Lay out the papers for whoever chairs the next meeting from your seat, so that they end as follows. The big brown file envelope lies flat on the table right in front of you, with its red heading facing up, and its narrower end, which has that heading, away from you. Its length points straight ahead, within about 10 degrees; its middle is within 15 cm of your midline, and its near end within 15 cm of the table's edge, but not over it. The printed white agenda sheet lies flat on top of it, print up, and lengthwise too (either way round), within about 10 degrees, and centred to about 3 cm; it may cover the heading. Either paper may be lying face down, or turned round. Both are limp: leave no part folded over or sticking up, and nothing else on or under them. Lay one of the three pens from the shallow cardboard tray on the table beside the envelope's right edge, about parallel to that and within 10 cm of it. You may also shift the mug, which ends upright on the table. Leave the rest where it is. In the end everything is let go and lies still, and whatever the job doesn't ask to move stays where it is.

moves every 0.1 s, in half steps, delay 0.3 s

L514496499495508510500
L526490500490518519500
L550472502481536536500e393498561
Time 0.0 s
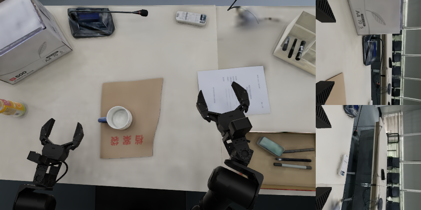C581 R537686298476528593597501525108e526712175 L395721274515526595599500484108e373695128

L570464500474548548500e362512620
L583450503478558550500
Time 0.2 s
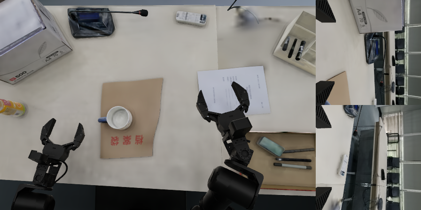C581 R537686298476528593597501525108e526712175 L396721274518530594598504480108e369695129

L589456505478564546500
L589460509477568538500
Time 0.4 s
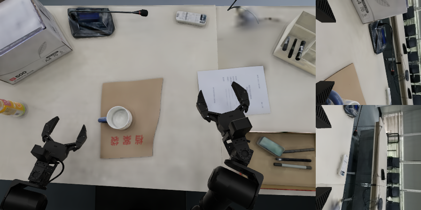C581 R537686298476528593597501525108e526712175 L402721273526543586593514465108e358696137

L591466512477570532500
L595482512470572525500e473398751
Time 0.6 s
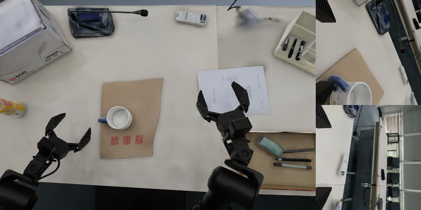C581 R537686298476528593597501525108e526712175 L411719272536557574579523444108e346698157

L603496507460576521500e497370729
L587520511461562515500e518392673
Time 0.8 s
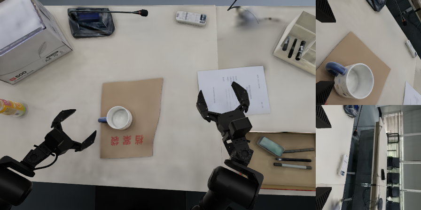C581 R537686298476528593597501525108e526712175 L421716271545568558560525424108e339696182

L575542510463550511500e537422629
L539546511479526508500
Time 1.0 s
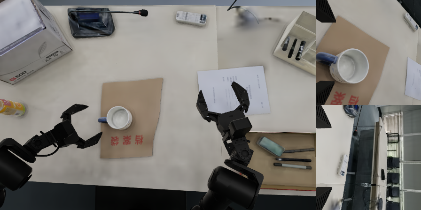C581 R537686298476528593597501525108e526712175 L431715271552576539539519410108e338688204

L517538507490508503500
L504520502
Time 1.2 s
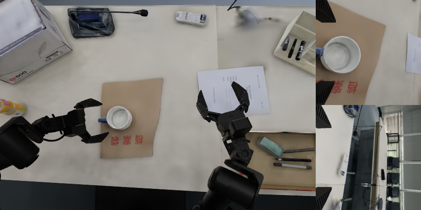C581 R537686298476528593597501525108e526712175 L440717271555582516519507402108e340680219

L502506500
hold
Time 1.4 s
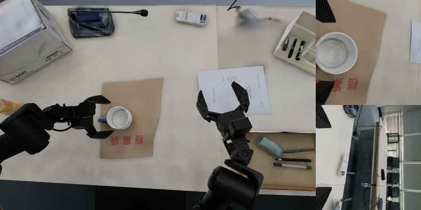C581 R537686298476528593597501525108e526712175 L443722272554584507511501401108e343677225

hold
L502512498
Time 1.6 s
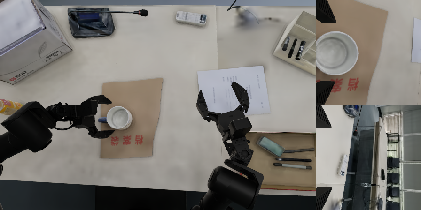C581 R537686298476528593597501525108e526712175 L444724272554584506511500401108e343677225

L504524496
L514538495
L520540498
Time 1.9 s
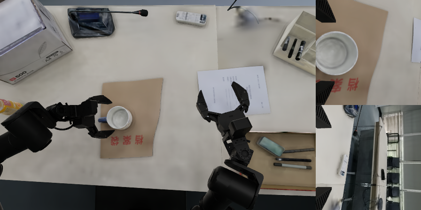C581 R537686298476528593597501525108e526712175 L444724272554584506511500401108e343677225

L516528497
L512522499
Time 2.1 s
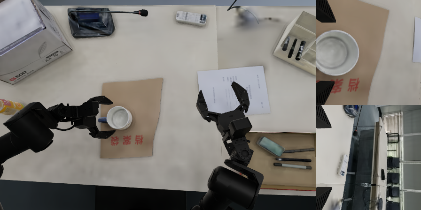C581 R537686298476528593597501525108e526712175 L445726271554584506511500401108e344678224

L514522503
L514524501
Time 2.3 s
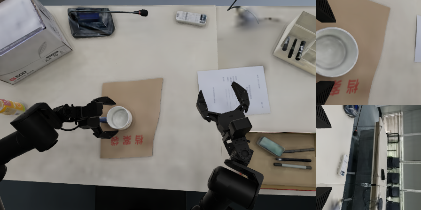C581 R537686298476528593597501525108e526712175 L447730271554584506511500401108e345680224

L510518499
L506514500
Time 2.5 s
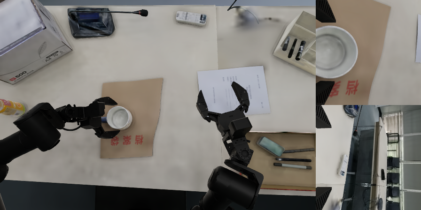C581 R537686298476528593597501525108e526712175 L448732271554584506511500401108e346681225

L508514501
L508514501
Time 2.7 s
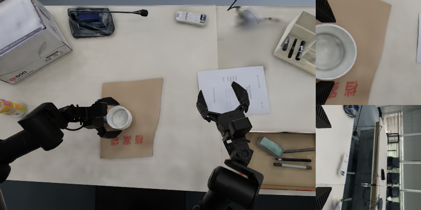C581 R537686298476528593597501525108e526712175 L449734271554584506511500401108e347682225

L508514499
L506512501
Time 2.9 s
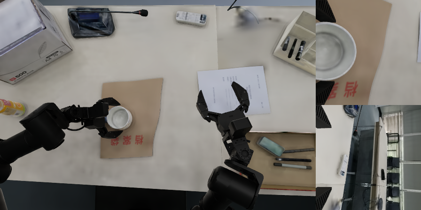C581 R537686298476528593597501525108e526712175 L450735271554584506511500401108e347683225

L504506500500500500467
L500502500500500500467
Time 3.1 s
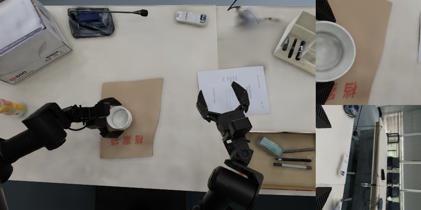C581 R537686298476528593597501525108e526712175 L451736271554584506511500401108e348683225

L500502500500500500472
L500502500500500500482
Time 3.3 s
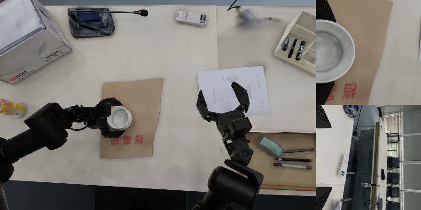C581 R537686298476528593597501525108e526712175 L451737272554584506511500401106e349684225

L500502500500500500482
L500502500500500500482
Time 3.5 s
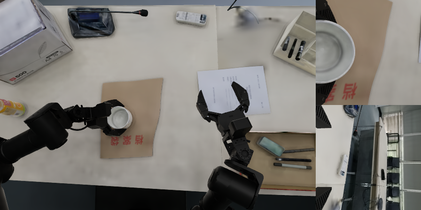C581 R537686298476528593597501525108e526712175 L451737272554584506511500401094e349684225

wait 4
L498490500
L498478502
L479460518500490500490
L463444537502482500490
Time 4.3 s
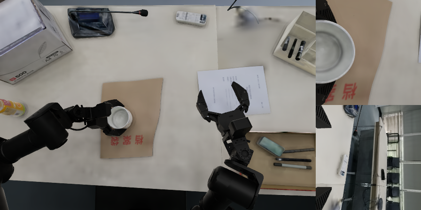C581 R537686298476528593597501525108e526712175 L451737272554584506511500401094e349684225

L433458562504472500490
L418476573504468498490
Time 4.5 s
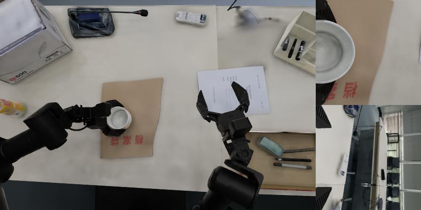C581 R537686298476528593597501525108e526712175 L450736271554584505512498401094e348683225

L404490578502464500490
L406490576502464500490
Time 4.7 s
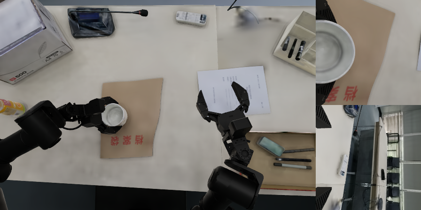C581 R537686298476528593597501525108e526712175 L445732276553584510520499402094e346682224

L406490576502464498490
L404492578500462498490
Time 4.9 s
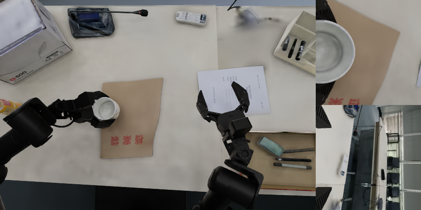C581 R537686298476528593597501525108e526712175 L436731283551584517531500405094e343681222

L402496578500462500490
L406498578502464500490
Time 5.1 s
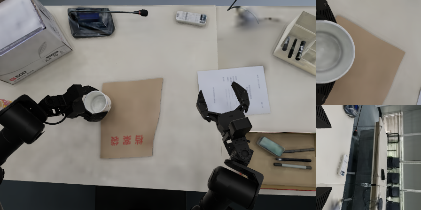C581 R537686298476528593597501525108e526712175 L427730291549584523543500410094e341681219

L408500576502464498490e494492499
L406500574502464498490e496492502
